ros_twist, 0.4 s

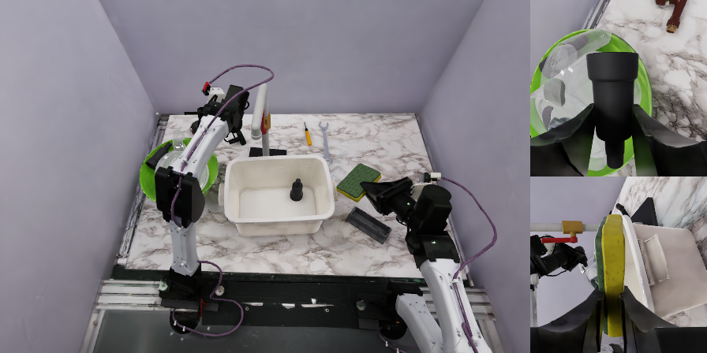R 273 -195 257, 85 44 -28, -14 -32 -94, 13. L 450 313 232, 46 68 -56, 56 -72 -41, 37. Camera -162 30 974, 53 8 -85, 10 -99 -3

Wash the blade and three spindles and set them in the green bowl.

right_twist: {linear: {x: 0.000, y: 0.000, z: 0.000}, angular: {x: 0.00, y: 0.00, z: 0.00}}
right_gripper: {position: 0.000}
left_twist: {linear: {x: 0.018, y: 0.019, z: -0.092}, angular: {x: 0.09, y: 0.01, z: 0.21}}
left_gripper: {position: 0.000}
